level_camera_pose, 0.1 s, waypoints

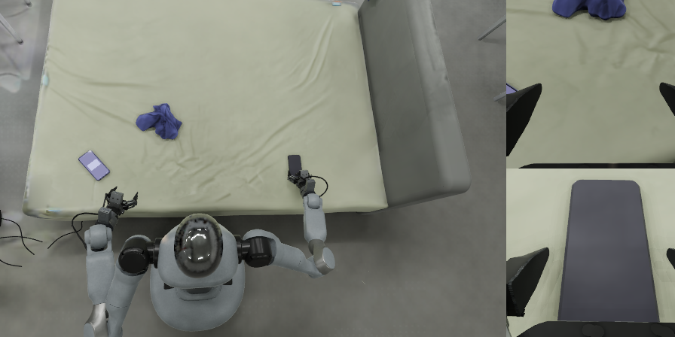R 551 1698 471, -6 66 75, 100 -1 8, 98. L -342 1511 289, 19 59 79, 97 -1 -23, 98. Camera 1723, 16 95 26, 99 -17 0
R638925368494566575600499508098 L414878322519559579597499477098

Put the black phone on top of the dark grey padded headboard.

R639926362493541591600500508098
